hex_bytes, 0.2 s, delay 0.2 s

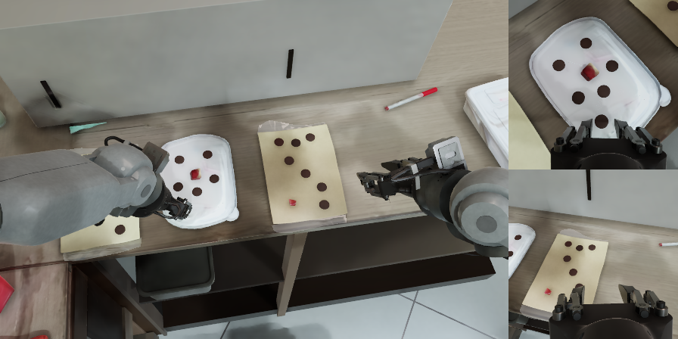R 220 761 418, -26 77 58, 92 0 40, 53. L -152 893 404, 18 94 29, 86 -1 -51, 35. Camera 916, 0 88 48, 100 0 0

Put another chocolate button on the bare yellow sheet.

8008008008008008006747FE7F681480080080097B
